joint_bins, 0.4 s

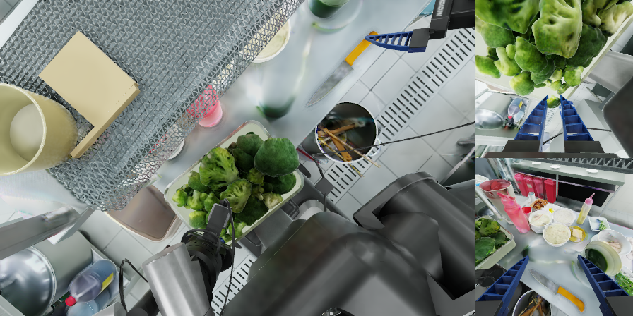R joints 44 -58 -68 -96 56 -83 27, 234 -509 289, 70 40 -59, 49 -87 0, 102. L joints -106 54 -91 -144 -83 -67 -134, 143 90 145, -13 0 -99, -90 -41 12, 24. Camera 255 -118 752, -2 1 -100, -74 -67 1

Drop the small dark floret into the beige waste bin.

128 128 128 128 128 128 128 255 132 177 124 127 135 121 163 43
